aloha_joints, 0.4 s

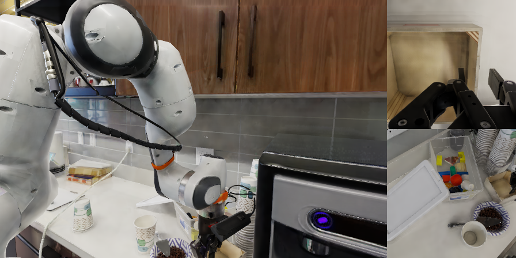R joints -54 19 30 -141 -21 155 -81, 441 -164 65, -1 0 -100, -96 27 1, 34. Camera -63 -418 548, 84 53 -11, 53 -85 2
[-0.951, 0.333, 0.516, -2.460, -0.370, 2.700, -1.410, 0.38]

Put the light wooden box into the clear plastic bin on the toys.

[-0.932, 0.343, 0.501, -2.459, -0.388, 2.721, -1.377, 0.35]
